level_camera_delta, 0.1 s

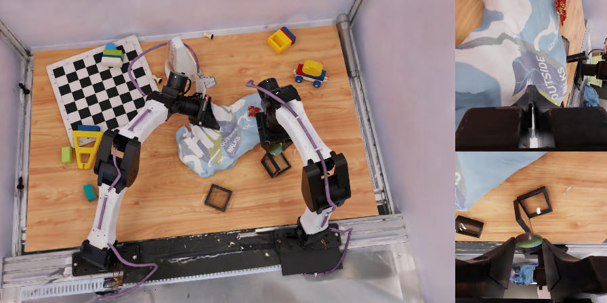R 143 1149 386, 1 100 -2, 99 -1 14, 42. L -34 1228 485, 86 51 -3, 43 -77 -47, 0. Camera 1274, 0 95 31, 100 0 0

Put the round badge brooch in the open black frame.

R515509496498558501488 L476516506507498509500
